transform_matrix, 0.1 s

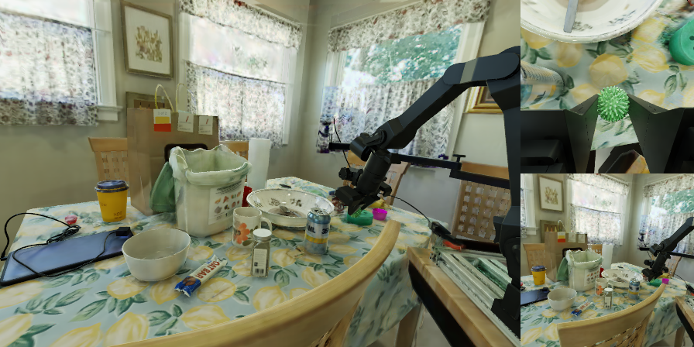R 171 -363 113, 17 -30 -94, -76 -65 6, 30. Camera 365 348 356, 14 -97 -21, -99 -16 7
matrix: 0.626 -0.761 0.172 0.171 -0.704 -0.646 -0.296 -0.363 0.337 0.064 -0.939 0.113; gripper: 0.030

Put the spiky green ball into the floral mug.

matrix: 0.634 -0.754 0.172 0.175 -0.681 -0.649 -0.339 -0.366 0.367 0.098 -0.925 0.148; gripper: 0.028
